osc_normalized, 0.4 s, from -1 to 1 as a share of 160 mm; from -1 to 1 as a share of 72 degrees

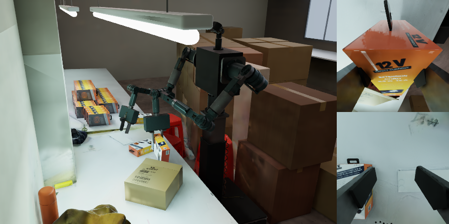R 594 -154 120, 35 13 -93, 35 -94 0, 60. L 449 129 147, 1 14 -99, -100 -5 -1, 44. Camera 949 1674 921, -32 -88 -34, -94 34 0

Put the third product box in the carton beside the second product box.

[0.015, -0.016, 0.007, -0.001, -0.004, -0.001, -0.50, -0.073, 0.106, -0.185, 0.072, -0.023, -0.430, 0.51]
